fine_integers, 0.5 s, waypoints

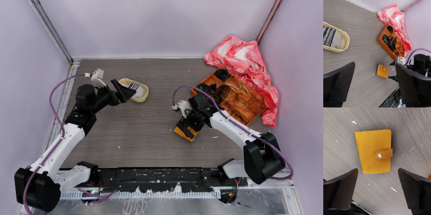R 231 -167 63, 24 33 -91, 80 -60 0, 89. L 321 133 252, 78 -58 -25, -29 -67 68, 89. Camera -158 -29 966, 49 1 -87, -1 -100 -2
23062,-16655,6305,-25951,-13031,-5513,8900,32149,13269,25165,19913,1384,11791,8900

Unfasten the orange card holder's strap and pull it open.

22604,-16231,4272,-25699,-13542,-5107,8900,32149,13267,25168,19912,1382,11791,8900
